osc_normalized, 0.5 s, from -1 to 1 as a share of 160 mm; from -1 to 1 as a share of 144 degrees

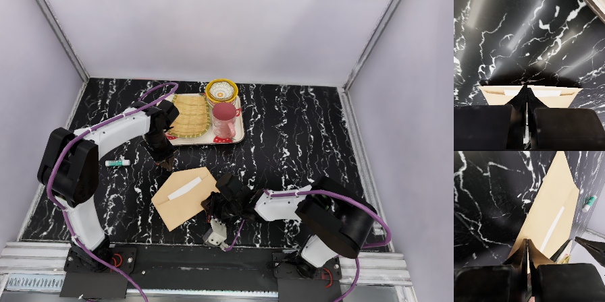R 174 13 19, -2 72 -69, 14 69 71, 0. L 295 142 58, 3 4 -100, 63 -78 -1, 0. Camera -128 -50 870, 52 -1 -86, 3 -100 2

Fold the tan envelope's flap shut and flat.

[0.000, 0.000, 0.000, 0.000, 0.000, 0.000, 1.00, -0.013, 0.004, -0.244, 0.000, 0.003, 0.001, 1.00]
